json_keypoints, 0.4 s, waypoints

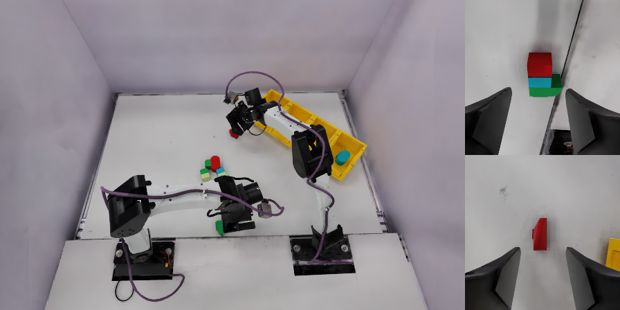R 496 -29 70, 40 56 -73, 80 -60 -1, 52. L 92 9 72, 2 -16 -99, -99 -11 0, 64. Camera -171 6 947, 51 -1 -86, -2 -100 0
{"right": {"points": [448.3, -95.5, 157.6, 467.3, -7.1, 70.9, 525.4, -50.1, 69.8]}, "left": {"points": [90.5, 29.1, 190.6, 50.6, 4.9, 72.3, 134.2, 13.9, 72.1]}}

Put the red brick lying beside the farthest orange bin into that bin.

{"right": {"points": [456.6, -79.1, 125.7, 476.9, 10.9, 41.0, 535.1, -31.5, 40.5]}, "left": {"points": [90.2, 30.3, 192.2, 50.5, 6.4, 73.8, 133.8, 15.6, 73.7]}}
